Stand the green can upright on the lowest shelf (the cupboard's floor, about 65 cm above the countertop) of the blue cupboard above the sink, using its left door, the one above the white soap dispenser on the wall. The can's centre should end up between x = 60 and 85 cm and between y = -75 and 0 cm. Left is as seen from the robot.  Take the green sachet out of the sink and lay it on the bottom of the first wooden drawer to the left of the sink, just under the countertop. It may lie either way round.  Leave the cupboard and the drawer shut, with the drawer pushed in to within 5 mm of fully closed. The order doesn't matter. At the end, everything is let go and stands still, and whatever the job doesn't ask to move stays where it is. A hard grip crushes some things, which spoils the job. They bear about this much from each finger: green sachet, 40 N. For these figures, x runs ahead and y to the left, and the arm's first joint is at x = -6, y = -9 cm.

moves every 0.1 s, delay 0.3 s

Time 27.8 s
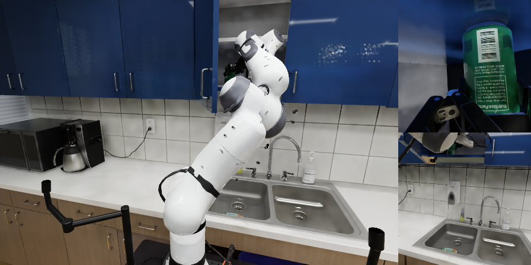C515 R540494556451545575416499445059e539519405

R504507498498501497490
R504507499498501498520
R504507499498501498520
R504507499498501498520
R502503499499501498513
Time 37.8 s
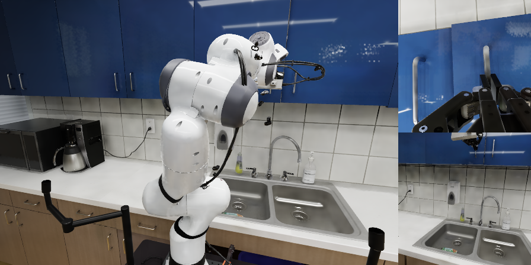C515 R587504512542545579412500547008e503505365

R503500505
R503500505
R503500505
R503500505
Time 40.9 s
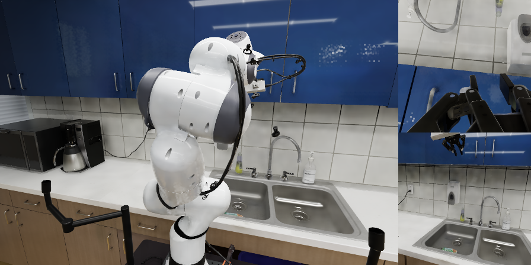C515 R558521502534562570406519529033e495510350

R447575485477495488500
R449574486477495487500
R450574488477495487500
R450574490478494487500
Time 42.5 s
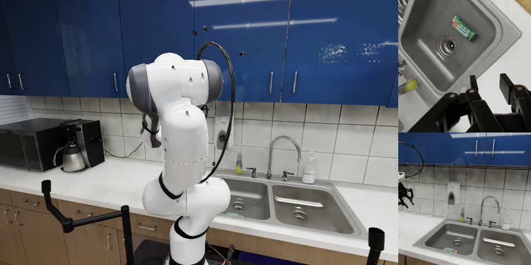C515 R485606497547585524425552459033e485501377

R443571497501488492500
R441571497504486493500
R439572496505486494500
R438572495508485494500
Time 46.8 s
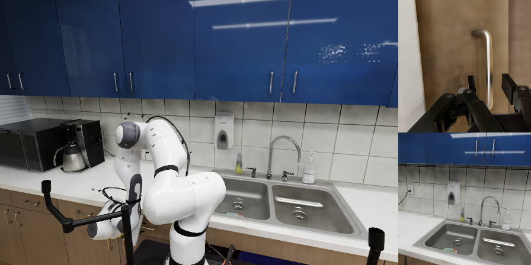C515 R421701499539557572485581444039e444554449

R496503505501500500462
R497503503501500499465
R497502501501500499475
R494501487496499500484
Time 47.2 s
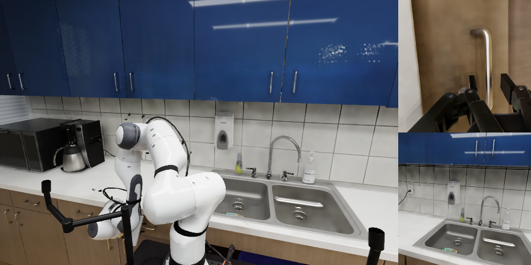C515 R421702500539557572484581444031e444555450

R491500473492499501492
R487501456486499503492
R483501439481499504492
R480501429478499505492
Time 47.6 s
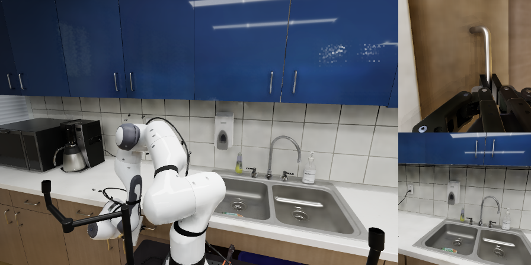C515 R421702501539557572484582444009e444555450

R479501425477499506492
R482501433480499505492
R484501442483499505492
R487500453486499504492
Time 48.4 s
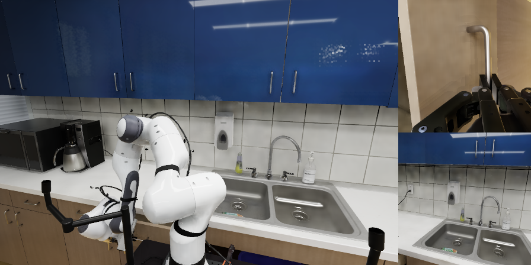C515 R414703478535574557480566427009e446549448

R490500462492500502492
R490500463493499502492
R490500465494499502492
R491500467494500502492
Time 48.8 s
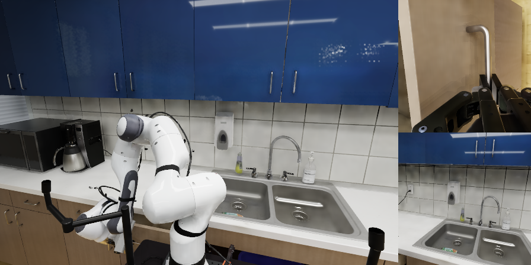C515 R413703472534577554479562424009e446548448

R491500467494500502492
R491500467494500502492
R491500467494500502492
R491500467494500502492
R491500467494500502492
R491500467494500502492
R491500467494500502492
R495500483494500502519
R500500500494500502519
R500500500494499502519
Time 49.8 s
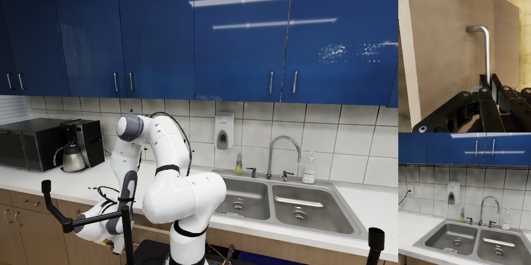C515 R412703471534577553479562424009e446548448

R503498503496500500510
R499484496
R493472487
R498451478496501498500
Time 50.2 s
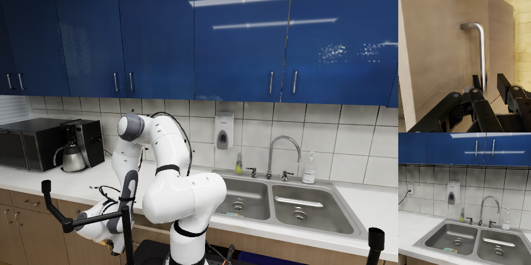C515 R411704470532580550478558422028e447547448

R506433472493503496500
R533420478487506493500
R556415486482508491500
R576418496479508491500
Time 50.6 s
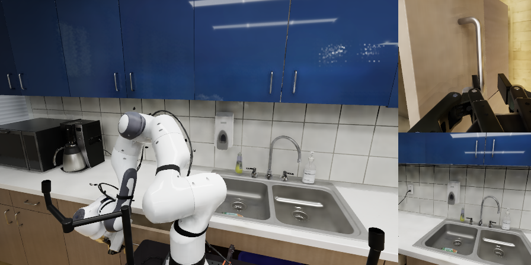C515 R408700467532582547476555420028e449544447

R587423500477508493500
R594436506479506496500
R596446509482504498500
R597459514486501501510
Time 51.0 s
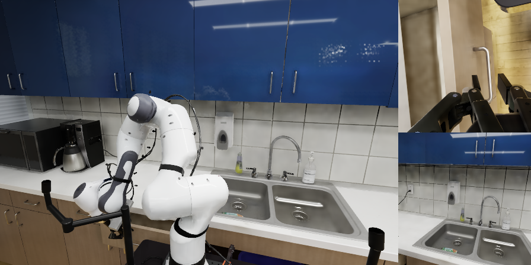C515 R418679465541587528472541413028e461527441

R596468518488499503510
R594478522491497505517
R592485525493496507509
R589492528494495509515
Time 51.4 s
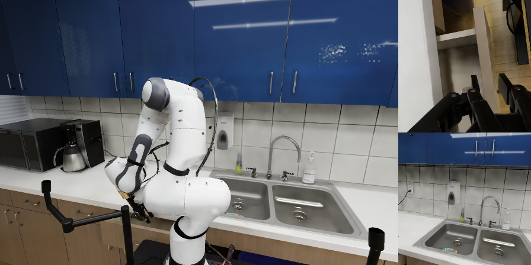C515 R442666472541591509467523408035e479513430

R586497530494495510507
R583500531494495511513
R580502532495495511507
R577503535495494512515
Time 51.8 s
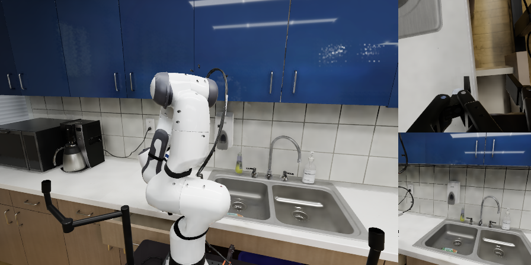C515 R469662483533594504469514406052e489508422

R574506539494494512510
R572509540494494514516
R571512542494494515509
R570515541495494517518e555529521
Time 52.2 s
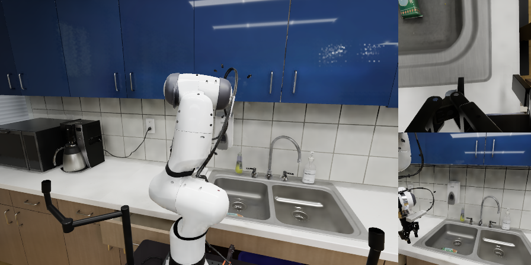C515 R495662494523597502473508404066e499509422

R571517541496494518510e559534520
R572519537497494519509
R572521534497494521500
R571524527499495525500
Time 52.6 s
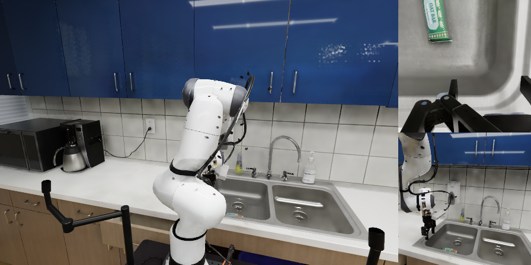C515 R519663506510600500478502403083e514514426

R568526523502495529500
R557525518504496529500
R548523516505497528500
R524516513504497521500
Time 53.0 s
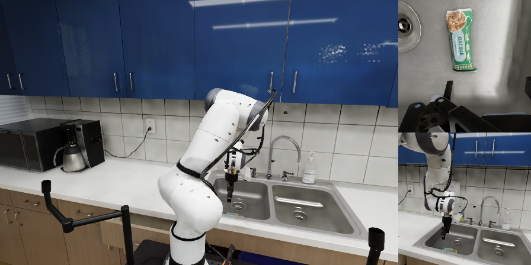C515 R545667515492600500482499402088e532525427

R503508513502498514500
R488501511501498509500
R481495508499497507500
R482492504498497506500
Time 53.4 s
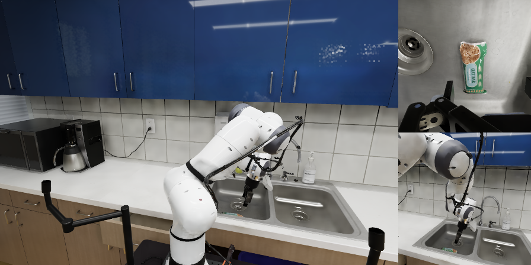C515 R564675516473596505483501401088e549539424

R486492501498498505500
R490495500498498504500
R494498498
R497500498
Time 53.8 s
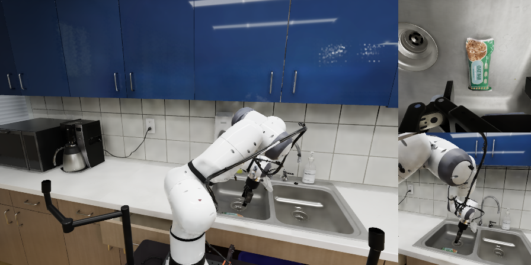C515 R562675519468595506484501401088e551543424

hold
hold
hold
hold
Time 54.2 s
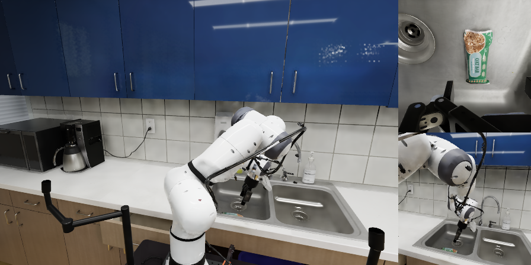C515 R560674519466594505486499401088e551543424

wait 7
R499513500
R496524500500498499500
R493538502501497499500
R492547504502496499500
R493546506502496499500
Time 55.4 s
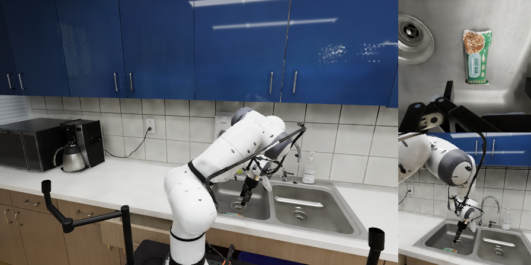C515 R560675519465594504486499401088e551544425

R495543507502497498500
R498535508503498498500
R500529508503499497500
R501525507503499497500
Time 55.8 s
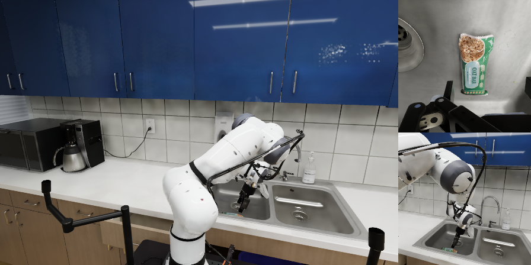C515 R556686518464593501489497401088e552550429

R501524506502499497500
R500523506502499497500
R500523506503499498500
R501516506503500498500
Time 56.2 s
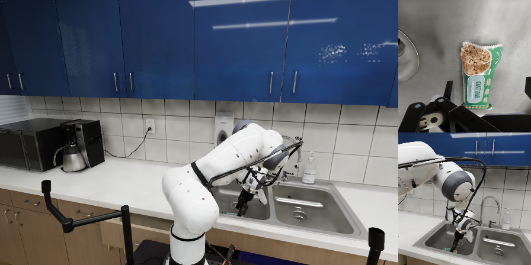C515 R555695518464593501490497401088e553556431

R502511506503500498500
R504505505503500497500
R504502505503499497500
R503501505502499497500
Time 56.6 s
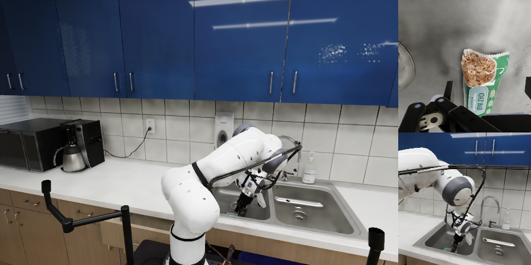C515 R553701519463593501490497401088e554560433

R503501504502499497500
R502501504
R501501502
hold
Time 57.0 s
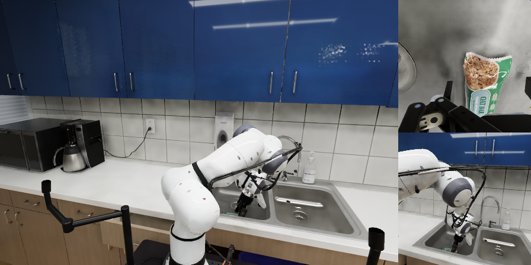C515 R554701519464593502491498400088e554561433

hold
hold
hold
hold
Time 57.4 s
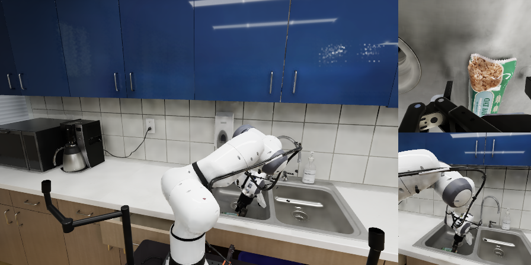C515 R555701520466594503492500400088e554561433

hold
hold
hold
hold
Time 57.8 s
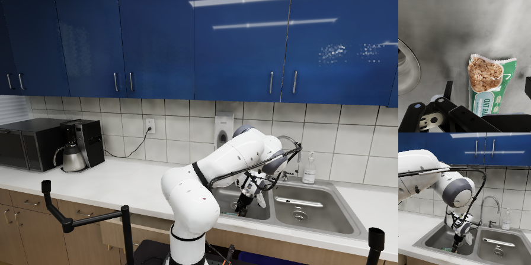C515 R555702520466594503491500400088e554561433

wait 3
R499499499500500500460
R499499500500500500460
R500499500500500500460
R500499500500500500460
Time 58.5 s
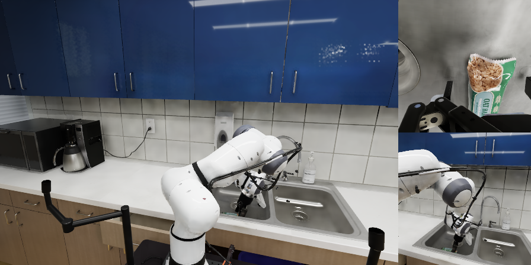C515 R555702520466594503491499400087e554561433

R500499500500500500460
R500499500500500500460
R500499500500500500460
R500499499500500500461
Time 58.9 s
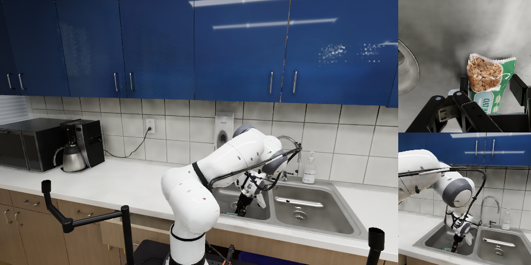C515 R554702520466594503491499400052e554561433

R500499499500500500461
R500499499500500500461
hold
hold
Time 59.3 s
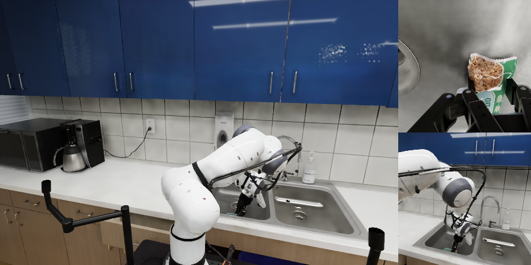C515 R554702520466594503491500400040e554561433

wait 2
R500485499
R500470499
R494445497497505501490
R487425493493510501490
R474413484487517502490
R464409477482522502490
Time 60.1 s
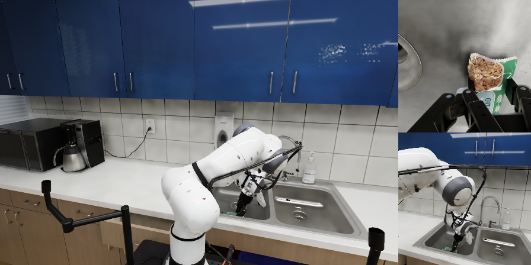C515 R555698521466594504490500400040e553558432

R450415470480524498490
R440423466478524495490
R431433463478522491490
R426439462477521489490
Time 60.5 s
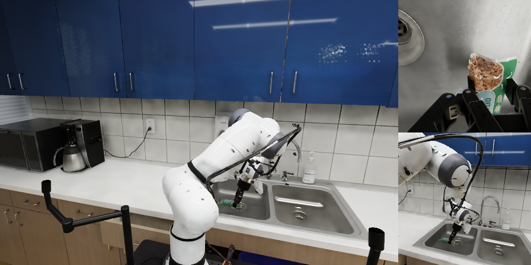C515 R549677520466594500473491404040e547542428

R424443463477520487490
R424445463478520485490
R424448465479520484490
R423451466479520484490
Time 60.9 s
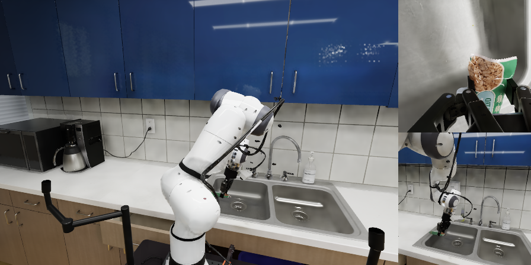C515 R529659511472595487451474417040e532524426

R421456468480520485490
R418461470481521486490
R416468472482522486490
R413474473483523487490
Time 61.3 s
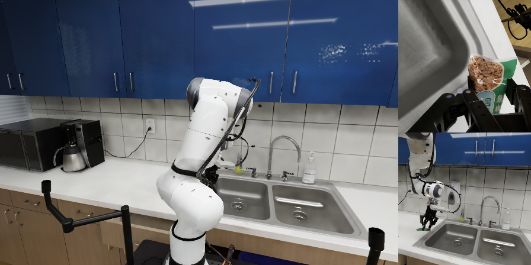C515 R506646501483594470431467435040e514513424

R411481475484524487490
R410487477484524488490
R409494479485525488490
R407501482486526489490e482514528
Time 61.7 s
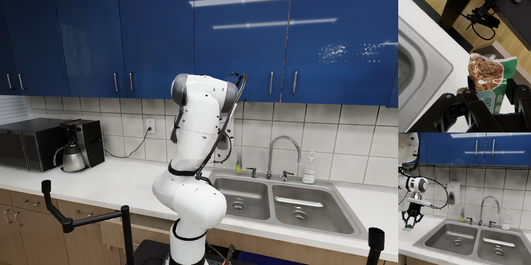C515 R481640492490590457414471458040e502510424

R405507485486527490490e483519534
R404510487487527490490
R406513490487527491490
R407515492488527491490
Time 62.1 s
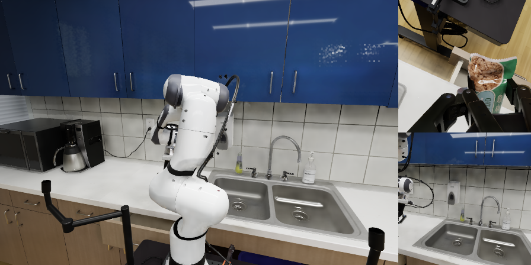C515 R456640484492586449403482484040e496511428

R416514496490524493490
R425513498491521494490
R447507504493515497490
R466502508495509500490
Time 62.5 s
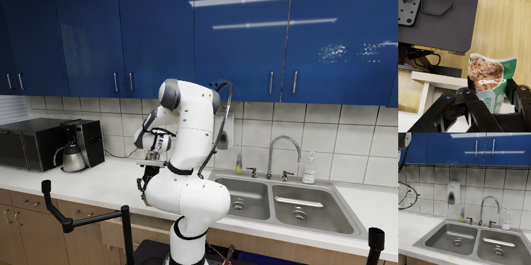C515 R432645477490581443401495511040e490516435

R479498511496505502490
R485496511497504503490
R486495510497503503490
R485494508497502504490
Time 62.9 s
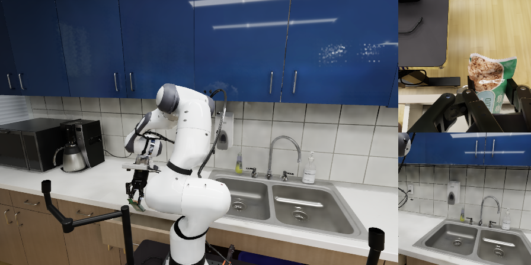C515 R419648475487580441403502524040e487520441

R487495506497501503490
R492496503498500502490
R497497500
R500498499
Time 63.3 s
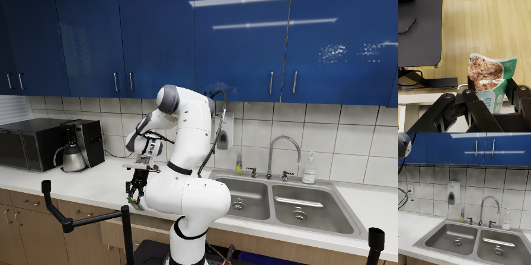C515 R417648477484579441404501527040e487521442

R502498498
R502499499
R502499499
R502499499
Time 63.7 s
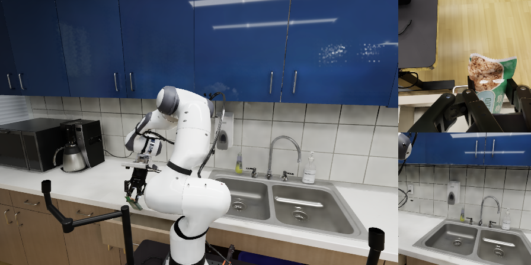C515 R415647478483578439404500527040e487523444

hold
hold
hold
hold
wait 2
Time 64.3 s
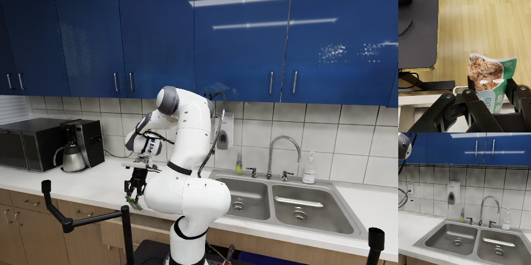C515 R415647477483577439404500527040e487523444

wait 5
R501500498
R501501498
hold
hold
hold
hold
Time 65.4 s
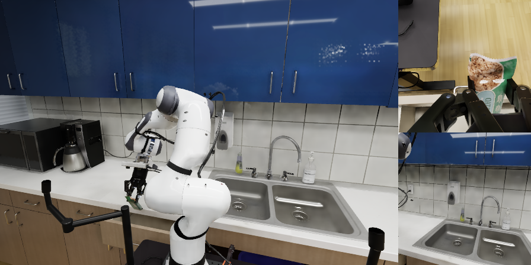C515 R416647477484578439404500526040e487522443

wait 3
R500514502
R500528503
R500547505
R498562508
R497571510503499499490
R496573513506499498490
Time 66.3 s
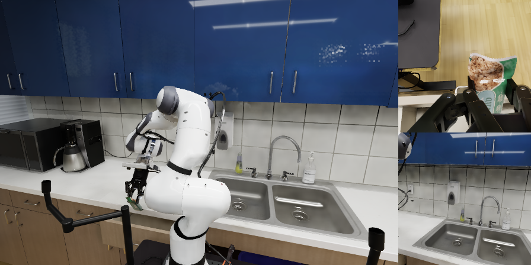C515 R417649477483577439404500527039e487523444

R495565518514498496490
R495556522520498495490
R496542522525499493490
R498531519528499491490
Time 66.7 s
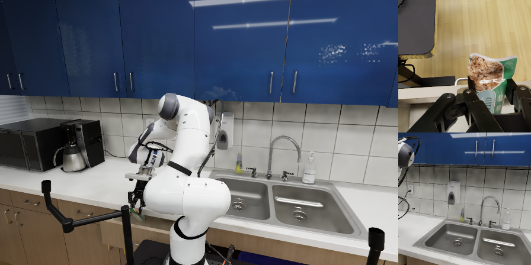C515 R418666478483580442404500528039e486530450

R500523516529500490490
R502516515530500490490
R503513513531500490490
R503512512531500491490
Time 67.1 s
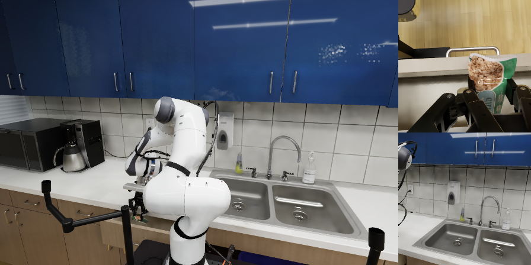C515 R418679485488591461404498527039e481532452

R501514509530499491490
R499516506529499492490
R496523503528499493490
R494529500527499494490
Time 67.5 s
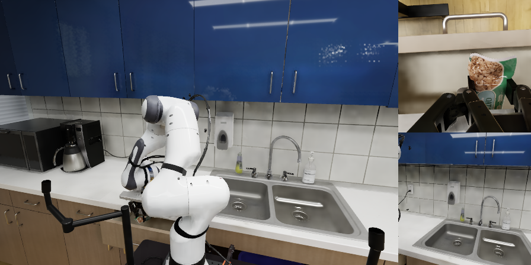C515 R420684491497600491404500527039e470529446

R492535497520499496490e410539458
R492541496514498497490e423546469
R494545497506498498490
R497546500501498499490
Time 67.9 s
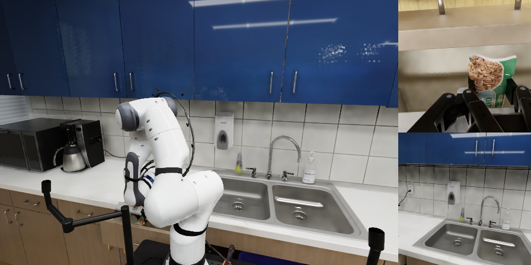C515 R422688494506598518404500528039e450530436

R497545504497498501490
R496544505495498502490
R493541502494498503490
R492537500494497503490
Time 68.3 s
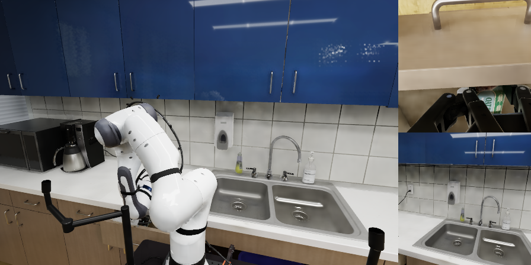C515 R421696492508596525404501528039e436538431

R492529498495496502490
R491523496497496501490
R491518495498496501490
R491516494498495500490
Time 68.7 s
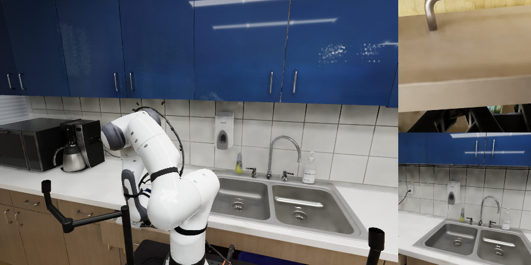C515 R422704494507597521405500530039e438543437

R491516493498496500490
R492516493498496500490
R494514495498497500490
R497511498
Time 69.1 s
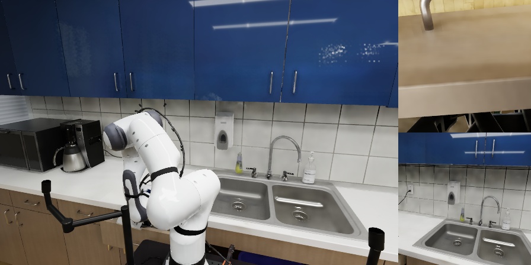C515 R422705494506598521404500529039e438545439

R499506500
hold
hold
hold
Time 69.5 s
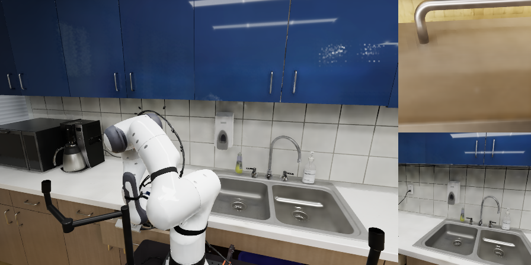C515 R420709493505598519403500526039e438547440

R500498498
R500498498
R500498499
R500498499
R501498499
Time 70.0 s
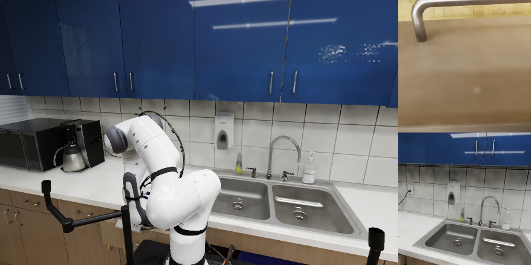C515 R420709493505598519403500526038e438548441

R501498499
R501498499
R501498499
R501498499
R501498499
R501498499
R501498499
R501498499
R501498499500500500526
R501498499500500500526
R501499499500500500526
